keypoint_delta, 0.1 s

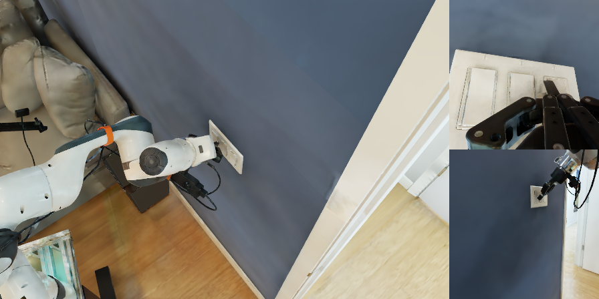R -29 1123 663, 42 72 56, -80 0 60, 0. Camera 1515, 0 87 50, 100 0 0

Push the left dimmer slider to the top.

R502473507508497498501497504
